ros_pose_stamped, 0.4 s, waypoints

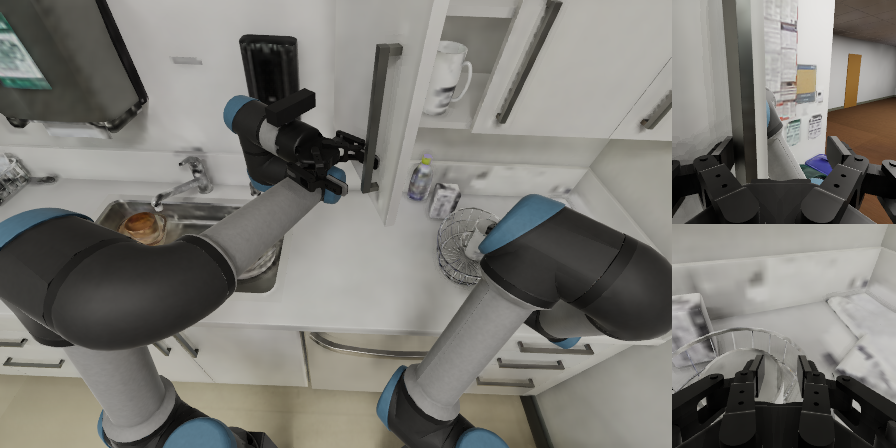R 611 -510 173, 83 -31 -47, -35 -94 0, 31. L 339 -6 584, -60 -80 -1, -80 60 0, 79. Camera -52 27 897, 67 0 -74, 3 -100 3
right_pose: {position: {x: 0.6113, y: -0.5100, z: 0.1731}, orientation: {x: 0.845, y: -0.150, z: 0.506, w: 0.092}}
right_gripper: {position: 0.0305}
left_pose: {position: {x: 0.3392, y: -0.0064, z: 0.5836}, orientation: {x: 0.315, y: -0.635, z: 0.315, w: 0.631}}
left_gripper: {position: 0.0793}

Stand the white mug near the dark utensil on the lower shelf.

right_pose: {position: {x: 0.6238, y: -0.5156, z: 0.1457}, orientation: {x: 0.835, y: -0.150, z: 0.521, w: 0.093}}
right_gripper: {position: 0.0277}
left_pose: {position: {x: 0.3394, y: -0.0062, z: 0.5836}, orientation: {x: 0.315, y: -0.636, z: 0.314, w: 0.631}}
